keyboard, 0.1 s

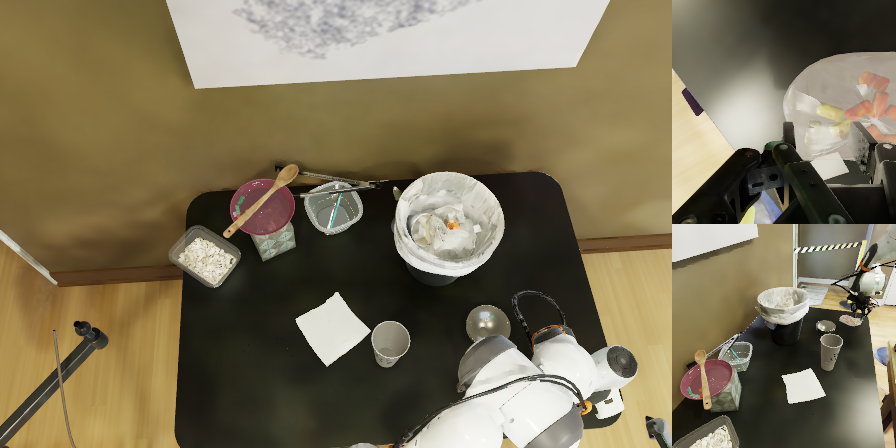R 595 1551 298, 0 100 -1, 46 1 89, 44. Camera 1602, 0 89 46, 100 0 0

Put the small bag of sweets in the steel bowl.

> a1 f4 x1
